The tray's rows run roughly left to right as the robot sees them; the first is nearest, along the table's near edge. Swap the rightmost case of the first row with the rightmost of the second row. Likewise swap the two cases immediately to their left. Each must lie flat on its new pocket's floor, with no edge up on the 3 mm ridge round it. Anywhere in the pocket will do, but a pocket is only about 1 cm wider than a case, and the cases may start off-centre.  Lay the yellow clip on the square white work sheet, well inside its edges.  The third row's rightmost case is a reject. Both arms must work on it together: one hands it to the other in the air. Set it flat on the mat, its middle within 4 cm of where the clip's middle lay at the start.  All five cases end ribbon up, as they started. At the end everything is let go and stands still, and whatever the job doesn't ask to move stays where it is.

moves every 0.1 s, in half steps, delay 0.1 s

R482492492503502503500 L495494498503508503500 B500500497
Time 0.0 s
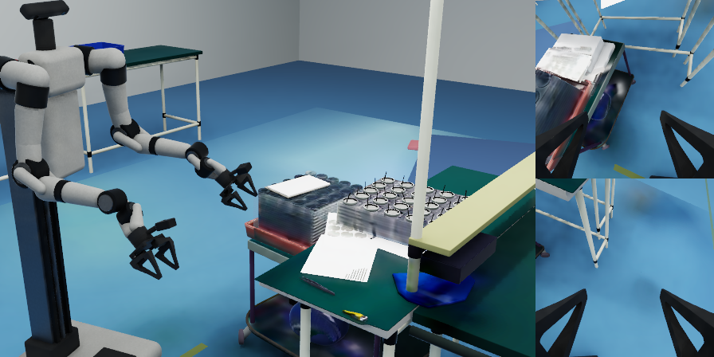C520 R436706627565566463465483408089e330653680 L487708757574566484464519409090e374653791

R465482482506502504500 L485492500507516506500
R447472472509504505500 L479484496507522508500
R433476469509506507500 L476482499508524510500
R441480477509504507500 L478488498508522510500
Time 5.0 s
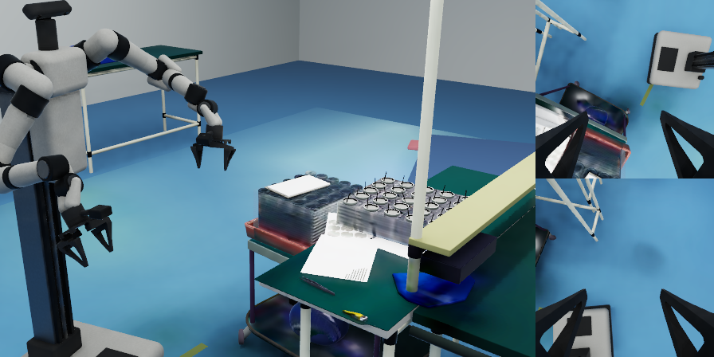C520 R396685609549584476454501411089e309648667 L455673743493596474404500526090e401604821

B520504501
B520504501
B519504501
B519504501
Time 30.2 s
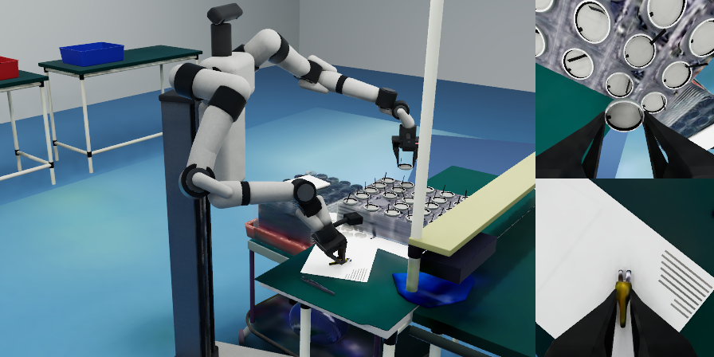C520 R553711656542588519538502408015e455642634 L618678767500600496401501514047e534601796

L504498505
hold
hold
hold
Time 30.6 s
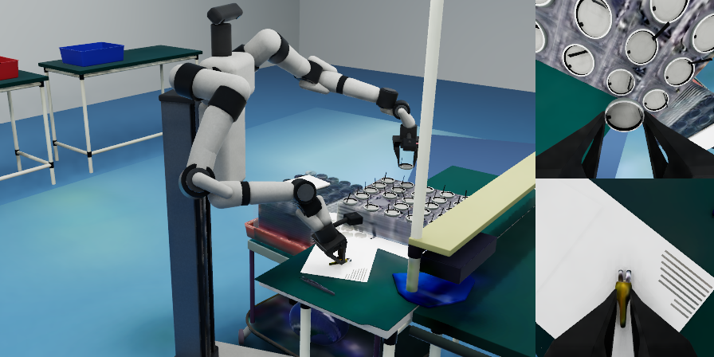C520 R553711656542588519538502408015e455642634 L619678768500600496401501514047e535602795

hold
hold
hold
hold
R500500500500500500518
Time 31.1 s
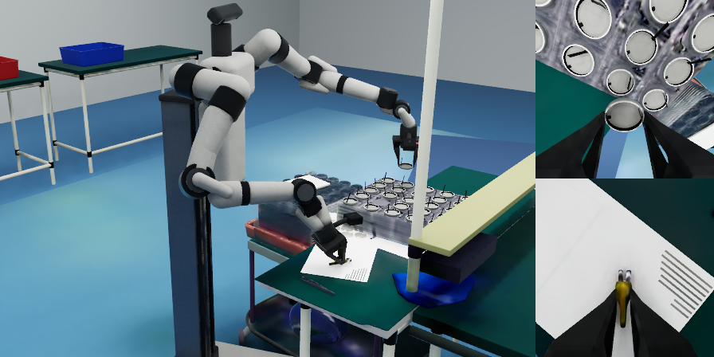C520 R553711656542588519538502408015e455642634 L619678768500600496401500515047e535602795

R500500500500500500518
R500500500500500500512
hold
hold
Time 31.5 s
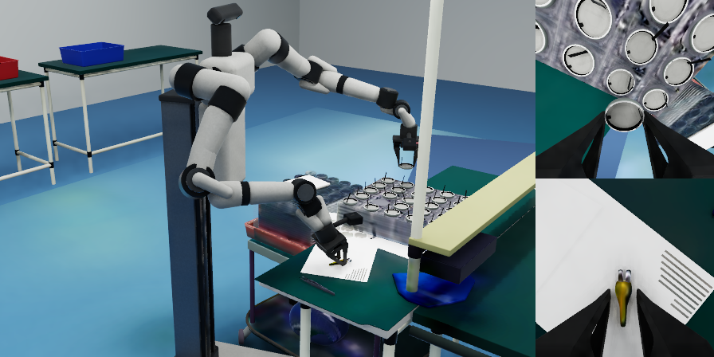C520 R553711656542588519538502408031e455642633 L619678768500600496401500515047e535602795

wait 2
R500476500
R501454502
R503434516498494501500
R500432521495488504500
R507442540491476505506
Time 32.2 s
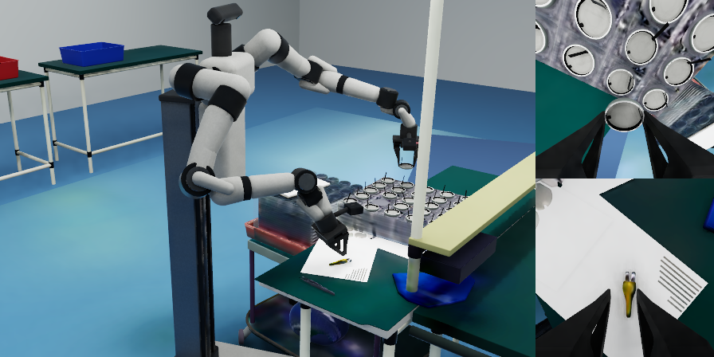C520 R554703658541589520540502409031e457640632 L619678768500600496401500515047e535602795

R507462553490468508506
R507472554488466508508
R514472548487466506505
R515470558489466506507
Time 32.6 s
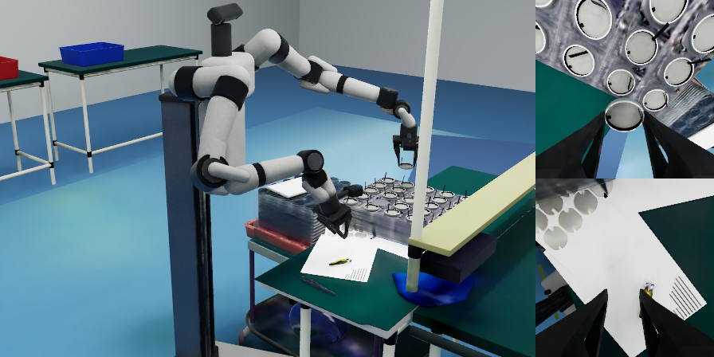C520 R554696670531592523560500420039e466633628 L619678768500600496401500515047e535602795

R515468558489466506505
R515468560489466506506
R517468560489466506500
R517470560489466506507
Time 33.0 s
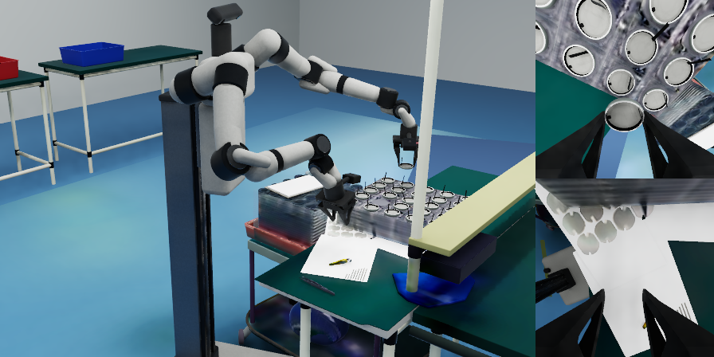C520 R555691683520595523578499437046e480625628 L619678768500600496401500515047e535602795

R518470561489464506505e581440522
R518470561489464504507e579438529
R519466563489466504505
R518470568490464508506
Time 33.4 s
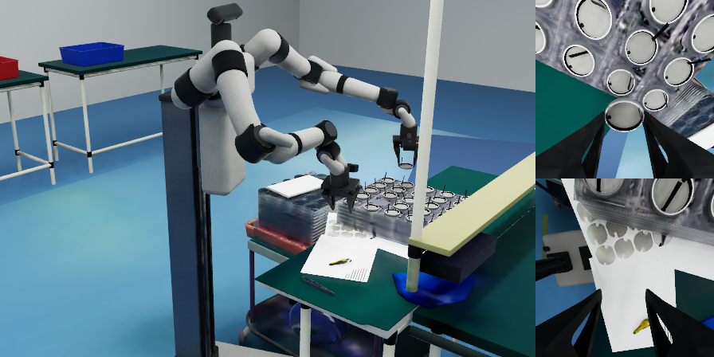C520 R557687695510598519591499458054e495614633 L619678768500600496401500515047e535602795

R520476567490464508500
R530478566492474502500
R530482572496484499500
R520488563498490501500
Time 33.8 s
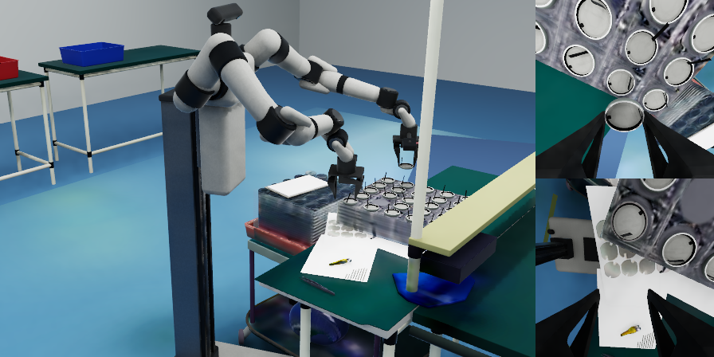C520 R561683708502599515597502477058e507606643 L619678768500600496401500515047e535602795

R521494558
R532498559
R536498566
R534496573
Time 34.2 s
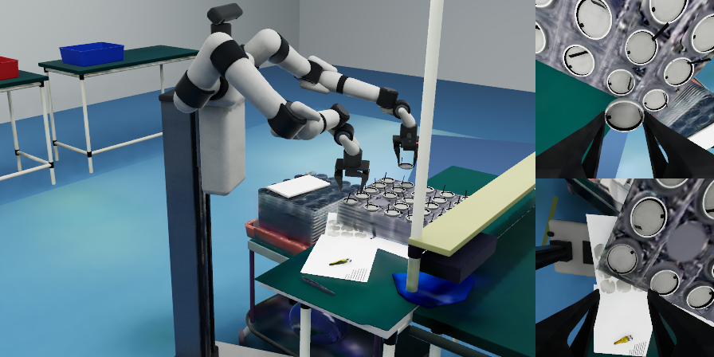C520 R567682719501599514598502480058e514606655 L619678768500600496401500515047e535602795

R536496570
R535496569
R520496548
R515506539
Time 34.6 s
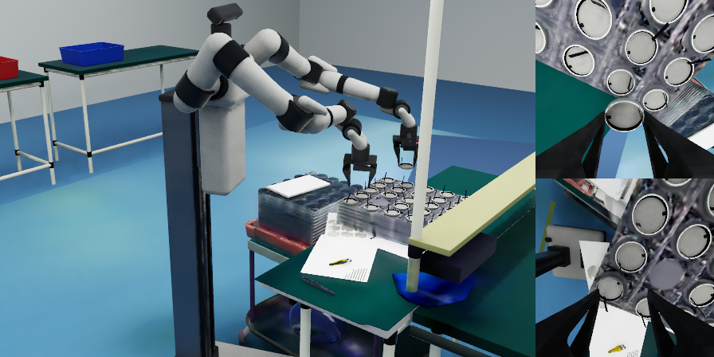C520 R574682731501599513598501481058e519606668 L619678768500600496401500515047e535602795

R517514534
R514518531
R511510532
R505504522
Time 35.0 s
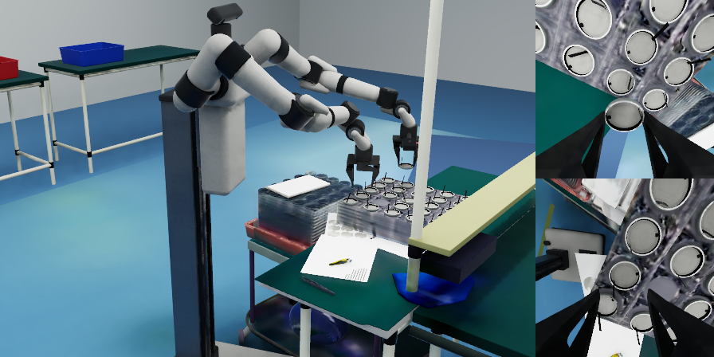C520 R577685736502599513598501481058e520606675 L619678768500600496401500515047e534602795

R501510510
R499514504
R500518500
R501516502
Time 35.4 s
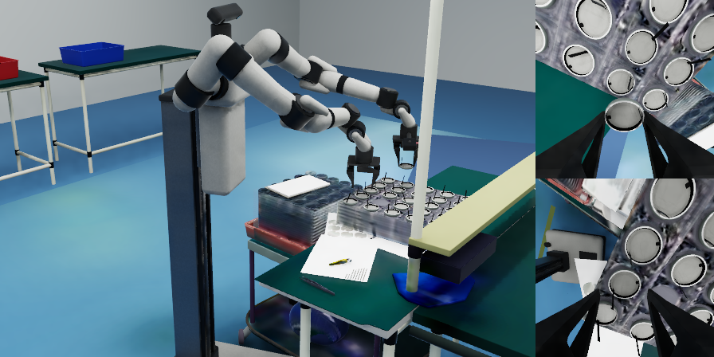C520 R577687738501599513598502481058e520607678 L619678768500600496401500515047e534602795

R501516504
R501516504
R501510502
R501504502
